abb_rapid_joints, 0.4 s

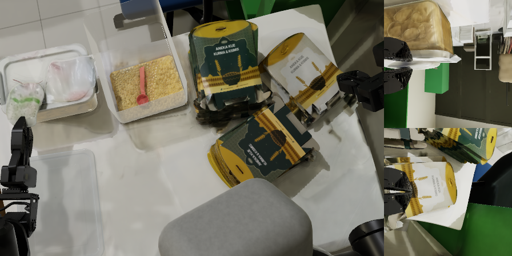R joints 16 -44 -30 -132 -39 80 22, 397 -407 161, 56 17 -81, 29 -96 0, 0. L joints 121 102 64 -102 175 -17 -58, 474 386 144, 98 -20 -4, 4 -1 100, 9. Camera 147 35 1136, 21 -5 -98, -23 -97 0
T_ROB_R: MoveAbsJ [15.6,-44.3,-30.1,-131.9,-38.8,80.0,21.5], vmax, fine, tool0;
T_ROB_R: g_MoveTo 0.0;
T_ROB_L: MoveAbsJ [120.6,102.1,63.7,-102.3,175.1,-17.1,-57.6], vmax, fine, tool0;
T_ROB_L: g_MoveTo 9.4;

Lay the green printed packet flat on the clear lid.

T_ROB_L: MoveAbsJ [124.0,91.9,59.5,-111.1,169.4,-18.0,-63.5], vmax, fine, tool0;
T_ROB_L: g_MoveTo 2.6;
